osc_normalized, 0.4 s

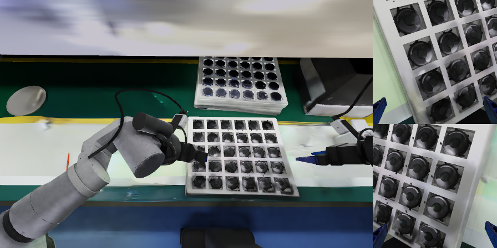R 307 -234 177, 25 45 -86, 28 -88 -38, 103. L 316 176 179, 23 -46 -86, -32 -87 38, 103. Camera 152 199 740, 44 -1 -90, 0 -100 1

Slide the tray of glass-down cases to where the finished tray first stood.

done
